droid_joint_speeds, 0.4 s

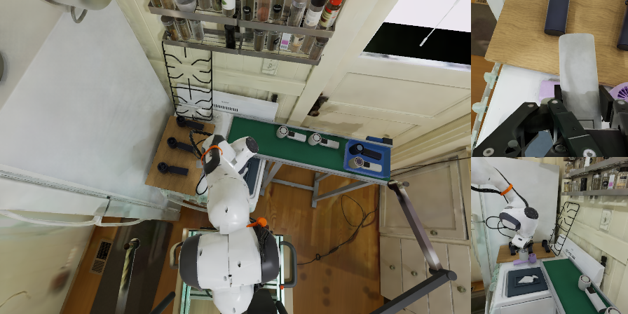R joints 5 -3 1 -148 53 133 52, 415 157 139, -3 59 -81, 100 4 0, 39. Camera 132 -7 1152, 31 3 -95, 6 -100 -1

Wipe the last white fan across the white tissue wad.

[-0.19, 0.05, -0.22, -0.01, -0.18, -0.27, -0.38, 1.00]
